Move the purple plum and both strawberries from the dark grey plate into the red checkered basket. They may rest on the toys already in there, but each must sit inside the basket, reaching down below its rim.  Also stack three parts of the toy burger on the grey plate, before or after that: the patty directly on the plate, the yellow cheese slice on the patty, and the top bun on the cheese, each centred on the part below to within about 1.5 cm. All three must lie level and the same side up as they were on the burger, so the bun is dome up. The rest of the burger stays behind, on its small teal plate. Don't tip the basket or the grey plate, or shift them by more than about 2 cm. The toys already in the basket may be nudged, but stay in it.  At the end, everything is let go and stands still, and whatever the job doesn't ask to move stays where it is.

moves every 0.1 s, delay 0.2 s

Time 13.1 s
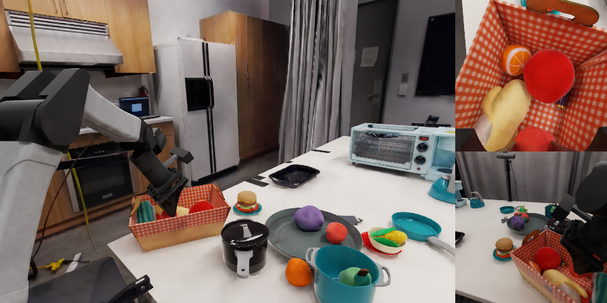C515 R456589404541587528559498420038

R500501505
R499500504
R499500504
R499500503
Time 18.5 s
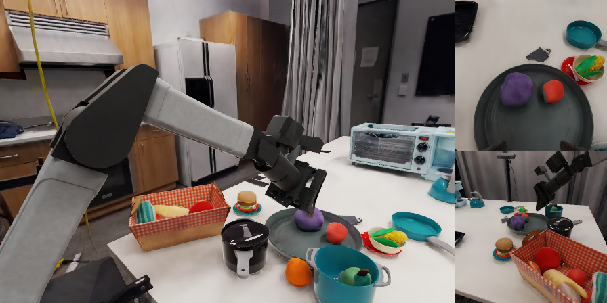C515 R546577382558563551565502424067

R527500504502495495500
R527500505502495495500
R525501502502496496500
R523501499501496497500
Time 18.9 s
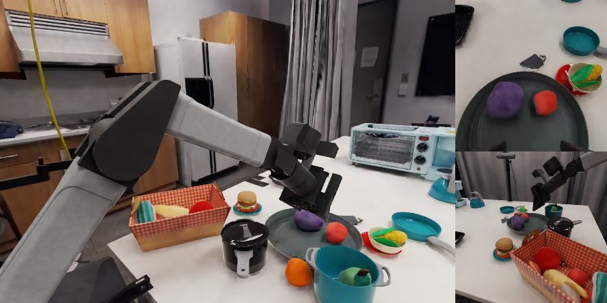C515 R552579382559561553566502425067

R521500499501497497500
R519500499501497497500
R516502498501497498500
R516503498501497498500
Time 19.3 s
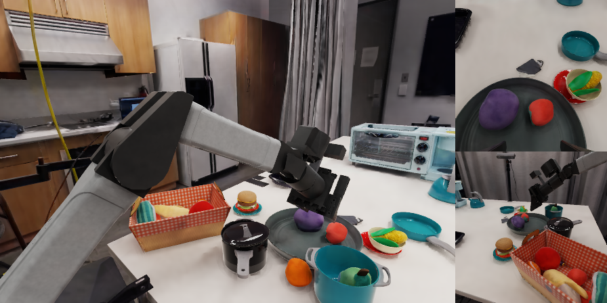C515 R556580383559560554567502425067

R516503497500497498500
R514501497500497498500
R512499497500497498500
R509498497500497498500
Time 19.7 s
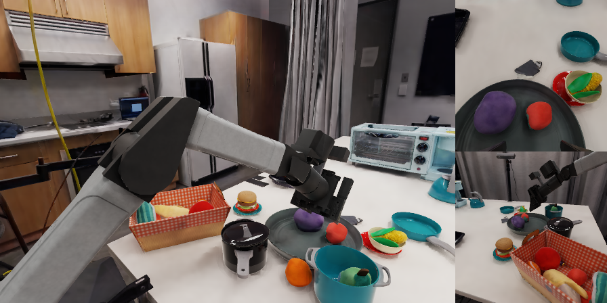C515 R559582383559559555567502426067

R508499497500497498500
R508500497500497499500
R508500497500497499500
R507500497
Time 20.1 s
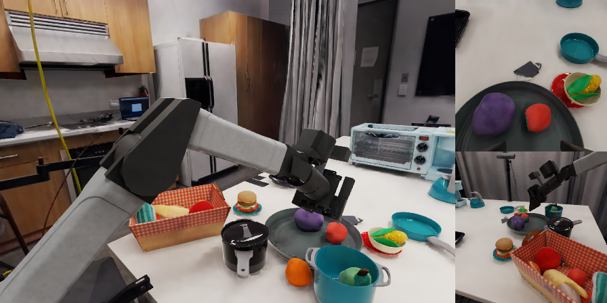C515 R559581383559559555567501426067

R504501497
hold
R498501501
R497502501
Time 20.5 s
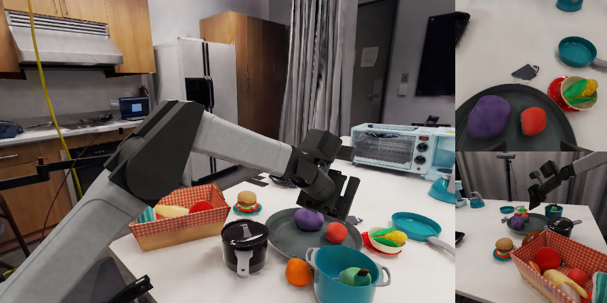C515 R562581382559557556568501427067

R497502501
R498501500
R498501501
hold
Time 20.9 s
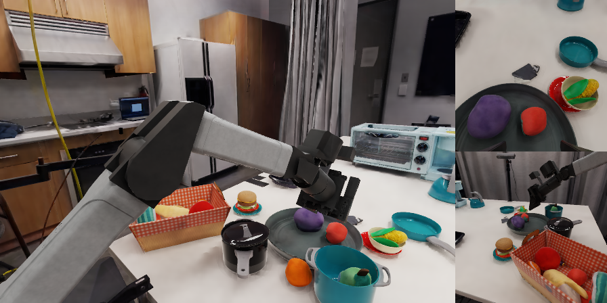C515 R562581382559558557569501427067

hold
hold
R506510507
R511520514
R515528516
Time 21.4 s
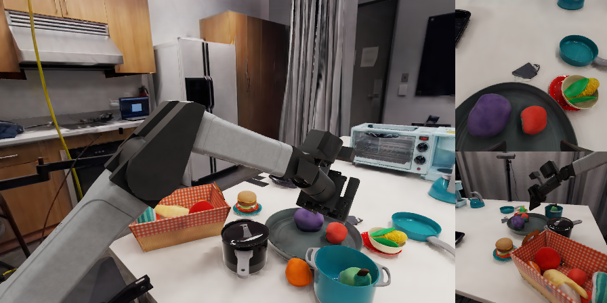C515 R562581382559558556569501427067

R512531515
R509525513
R507516512
R507509510
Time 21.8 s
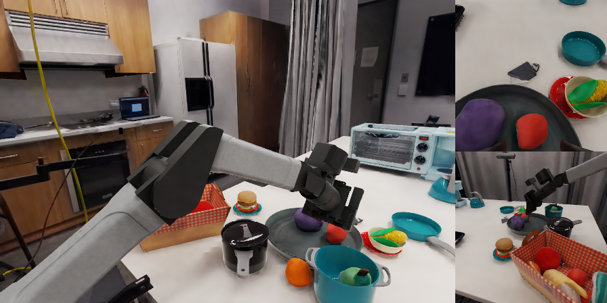C515 R567590386558559556569501428067

R506505509
R505506508
R502506505
R500508505
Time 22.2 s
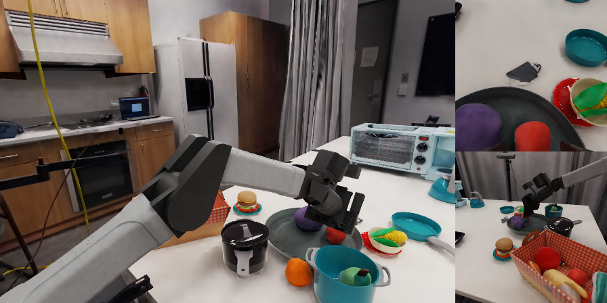C515 R569594389558558557569501428067

R500509505
R502509506
R501509506
R500507505
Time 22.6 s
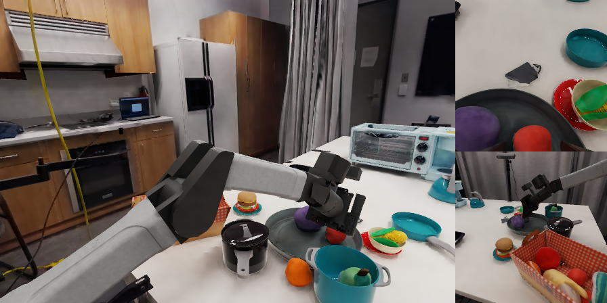C515 R570596390558558557570501428067

R498504504
R498502503
R498501503
R498501503
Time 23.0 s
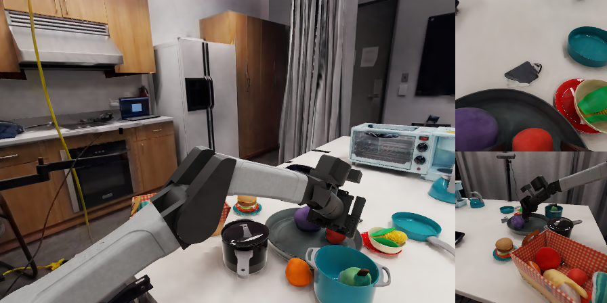C515 R571597390558558557570501428067

R498501503
R499501502
hold
hold
R501501498
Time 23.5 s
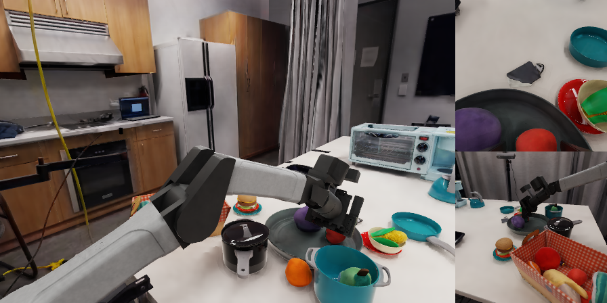C515 R570597391558558557570501428067

hold
hold
hold
R501500499500500500460
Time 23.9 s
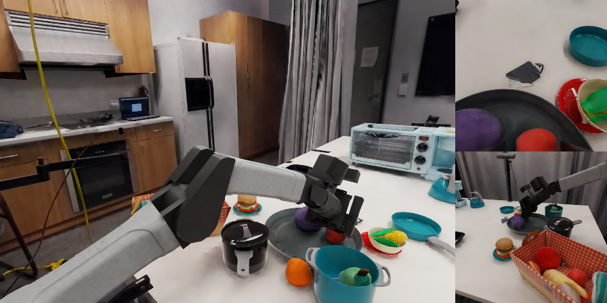C515 R570597391558558557569501428067

R501500499500500500460
R500500499500500500460
R500500499500500500464
R500501499500500500465
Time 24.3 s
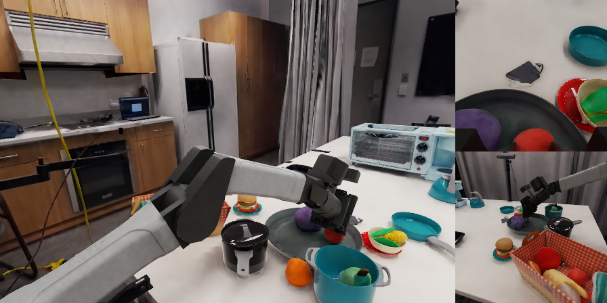C515 R570598391558558556569501428036

R500500500500500500465
R500486498
R499472497
R495457496
R491442497
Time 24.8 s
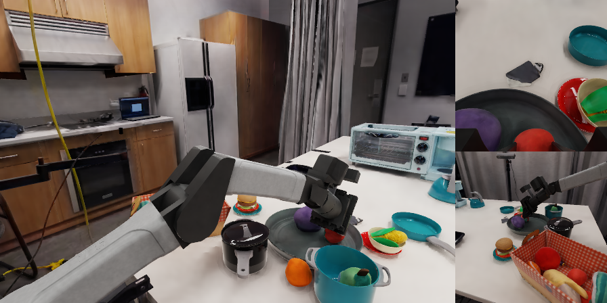C515 R570598391558559556569501428036

R487431498
R485421499502501497490
R481422499502502497490
R474433501501502498490
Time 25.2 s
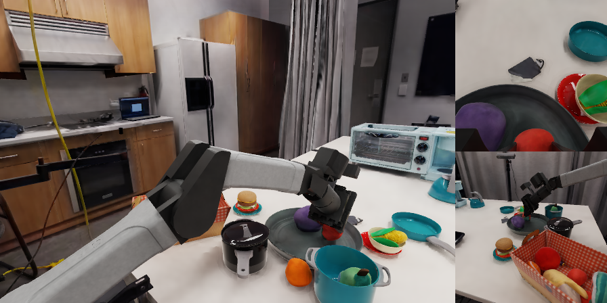C515 R567589389556562555569502427036

R467448502499502501490
R463459502498502502490
R460464501498503503490
R458464500498503503490
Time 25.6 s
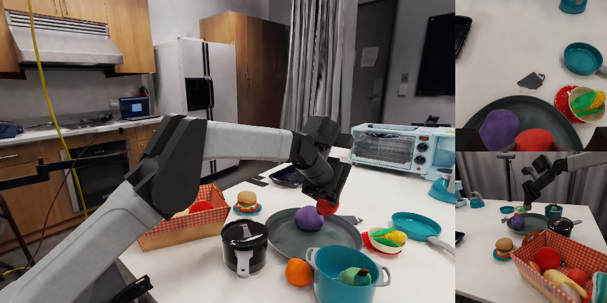C515 R562575390558561554567501426036

R457460500498504502490
R456458502499505502490
R466463500500504501490
R464468500499504501490
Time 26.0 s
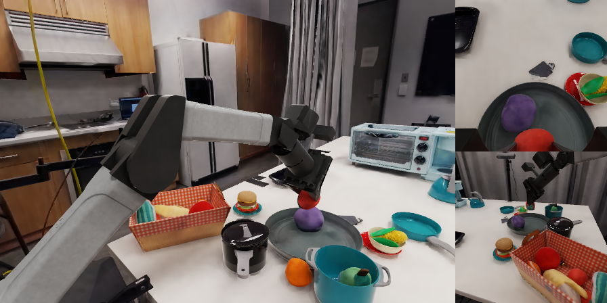C515 R548570391556567549565502424036

R461473498498505502490
R459476497498506503490
R454476500498505503490
R452475502499505503490
